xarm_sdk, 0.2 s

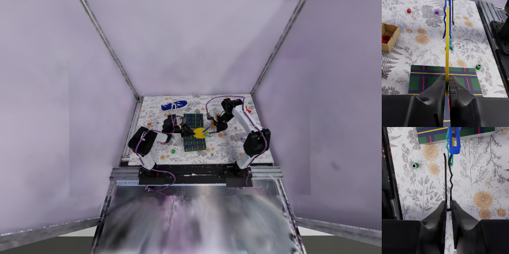R 257 -164 172, -18 54 -82, 98 -1 -22, 8. L 258 6 140, -3 -100 -1, -97 2 23, 3. Camera -169 10 958, 50 2 -86, 0 -100 -2
right.set_servo_cartesian([256.9, -164.3, 171.8, -165.1, -31.4, 81.3])
right.set_gripper_position(78)
left.set_servo_cartesian([257.8, 5.9, 140.4, 92.5, -76.9, -3.9])
left.set_gripper_position(28)

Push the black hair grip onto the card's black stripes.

right.set_servo_cartesian([254.5, -168.5, 173.0, -163.8, -31.0, 79.7])
right.set_gripper_position(0)
left.set_servo_cartesian([255.9, 7.2, 139.4, 92.8, -76.5, -5.4])
left.set_gripper_position(0)
